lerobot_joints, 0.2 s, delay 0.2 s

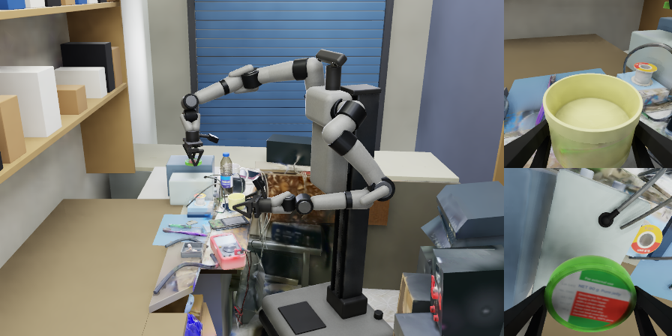R joints -75 34 -73 -51 -67 -71 -20, 480 -275 188, 0 1 -100, 1 100 1, 70. L joints 38 35 -10 -135 7 1 -18, 389 49 110, 78 -61 -10, -62 -79 1, 63. Camera 920 1636 866, -33 -88 -34, -94 35 0
{"right_j1.pos": -74.8, "right_j2.pos": 34.5, "right_j3.pos": -73.4, "right_j4.pos": -50.9, "right_j5.pos": -67.4, "right_j6.pos": -71.1, "right_j7.pos": -19.6, "right_grip.pos": 78, "left_j1.pos": 37.7, "left_j2.pos": 34.9, "left_j3.pos": -10.2, "left_j4.pos": -134.7, "left_j5.pos": 7.3, "left_j6.pos": 0.5, "left_j7.pos": -17.8, "left_grip.pos": 70}

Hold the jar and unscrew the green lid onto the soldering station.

{"right_j1.pos": -67.2, "right_j2.pos": 29.0, "right_j3.pos": -66.9, "right_j4.pos": -41.4, "right_j5.pos": -76.4, "right_j6.pos": -69.1, "right_j7.pos": -17.3, "right_grip.pos": 61, "left_j1.pos": 38.6, "left_j2.pos": 30.2, "left_j3.pos": -11.4, "left_j4.pos": -131.4, "left_j5.pos": 3.8, "left_j6.pos": -0.5, "left_j7.pos": -5.9, "left_grip.pos": 55}
